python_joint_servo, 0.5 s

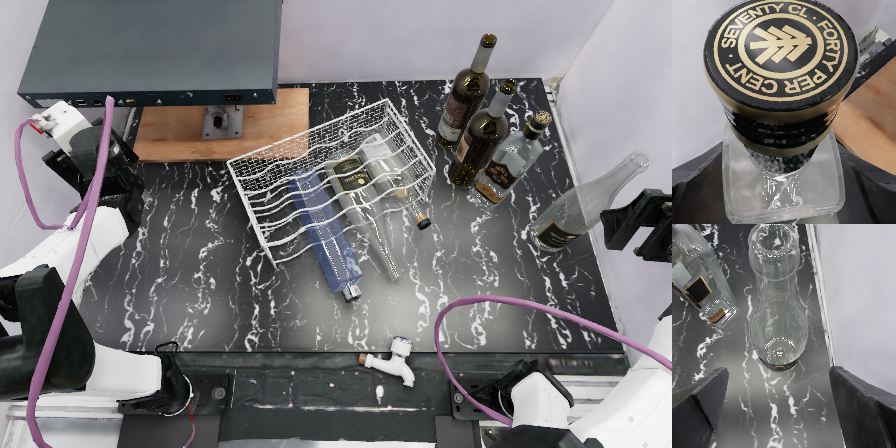R joints -50 55 55 -32 -41 -22, 253 -451 261, 91 -7 -41, -8 -100 0, 77. L joints 10 90 51 22 -38 -10, 414 483 174, 62 75 -24, 77 -64 0, 66. Camera -9 -7 789, 42 2 -91, 1 -100 -2
right.servo_j([-0.876, 0.958, 0.953, -0.563, -0.718, -0.381])
right.gripper.move(0.077)
left.servo_j([0.181, 1.574, 0.885, 0.386, -0.662, -0.175])
left.gripper.move(0.066)

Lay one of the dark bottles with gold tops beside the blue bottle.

right.gripper.move(0.076)
left.servo_j([0.179, 1.520, 1.007, 0.232, -0.668, -0.173])
left.gripper.move(0.026)
